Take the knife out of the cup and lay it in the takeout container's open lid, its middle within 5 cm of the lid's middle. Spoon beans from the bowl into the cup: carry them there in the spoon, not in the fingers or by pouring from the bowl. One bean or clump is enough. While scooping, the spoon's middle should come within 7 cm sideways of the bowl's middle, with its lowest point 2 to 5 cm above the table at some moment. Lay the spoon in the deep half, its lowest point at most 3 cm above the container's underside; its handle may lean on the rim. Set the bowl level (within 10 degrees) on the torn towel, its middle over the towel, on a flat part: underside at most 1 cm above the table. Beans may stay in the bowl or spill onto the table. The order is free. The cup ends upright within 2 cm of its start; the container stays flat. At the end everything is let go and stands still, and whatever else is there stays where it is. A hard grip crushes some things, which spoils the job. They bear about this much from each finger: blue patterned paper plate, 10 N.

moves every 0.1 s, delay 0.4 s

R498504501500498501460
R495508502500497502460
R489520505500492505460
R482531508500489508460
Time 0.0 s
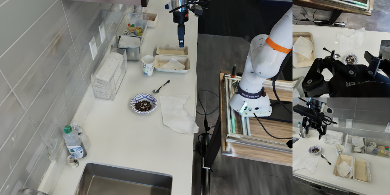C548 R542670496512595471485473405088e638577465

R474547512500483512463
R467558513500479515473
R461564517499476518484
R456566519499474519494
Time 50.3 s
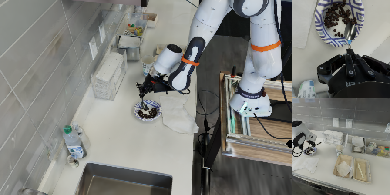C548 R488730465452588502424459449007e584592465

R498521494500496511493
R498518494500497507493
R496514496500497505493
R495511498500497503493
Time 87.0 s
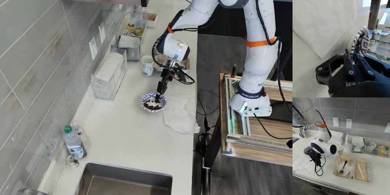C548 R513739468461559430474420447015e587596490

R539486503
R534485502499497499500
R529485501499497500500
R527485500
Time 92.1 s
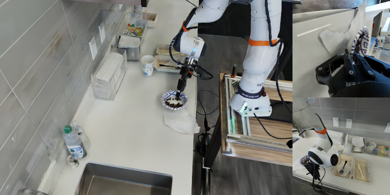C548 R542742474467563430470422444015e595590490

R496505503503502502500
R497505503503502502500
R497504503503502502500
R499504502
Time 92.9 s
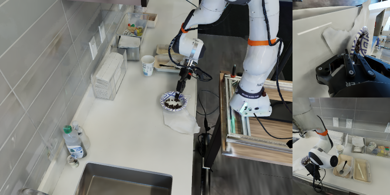C548 R540745475465564431470423444015e593592492

R502499499
R502499499
hold
hold
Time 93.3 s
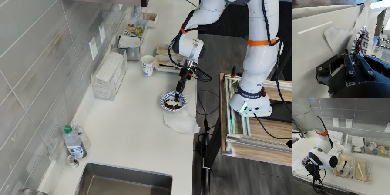C548 R540746475464564432470423443015e593593492

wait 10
R500498501500500500506
R501498502499500500506
R501497503499500499510
R502496504499500499506
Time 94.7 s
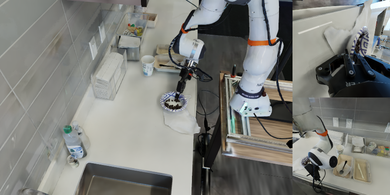C548 R541746475464564432470423443015e593592492

R504494507499500499505
R507492510
R510487515
R513483519
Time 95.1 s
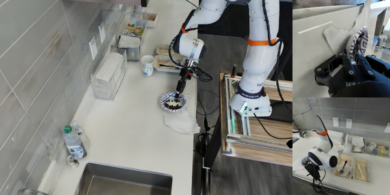C548 R540745475464564432471424443022e593592492

R514479520
R515475519496500499500
R516468519496500499500
R516462518496500499500
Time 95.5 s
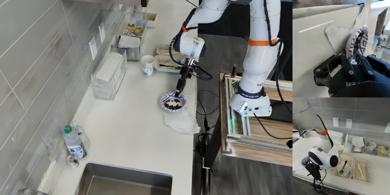C548 R541744478464566434471424441027e595591491

R516457518496500498500
R516454517496499498500
R515461513496499498500
R514469509497500498500
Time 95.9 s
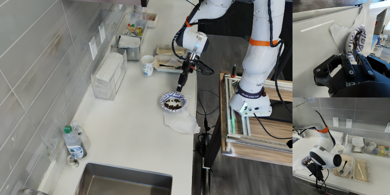C548 R544738484463566434471425441027e600588489

R512481504497500498500
R511489500496499497500
R510494499496499497500
R509496500496499497500
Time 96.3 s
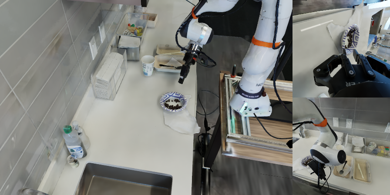C548 R545727490463565434472424441027e608583484

R509497500496499497500
R508497500496499497500
R506497501496500498500
R503498502
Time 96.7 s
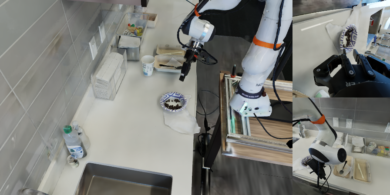C548 R546724490463566435472425440027e611582481

R500499503
R498500502
R498500501
R498501501
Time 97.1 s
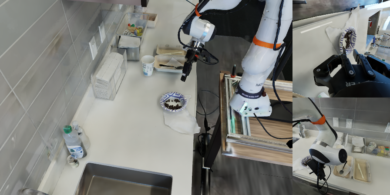C548 R549724490464565432470424443027e611582482

R499502500
R499502500
R499502499
R499502499
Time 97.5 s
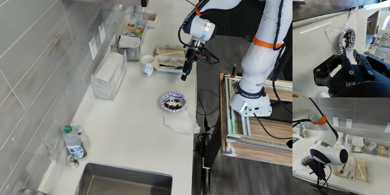C548 R549723490464564432470423443027e611582482

hold
hold
hold
hold
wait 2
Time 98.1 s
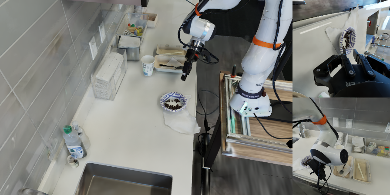C548 R549724491464564432470423444027e611582482

hold
hold
hold
hold
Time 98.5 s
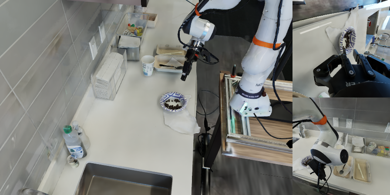C548 R548724491464564432470423444027e611582482

hold
hold
hold
hold
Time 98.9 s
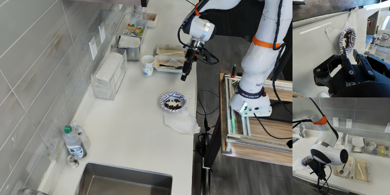C548 R548724490465564432470423444027e611582482

hold
hold
hold
hold
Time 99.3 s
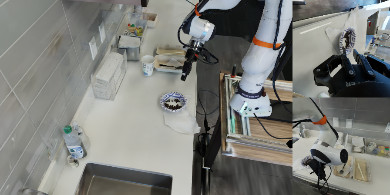C548 R548724490465564432470423444027e611582482

done
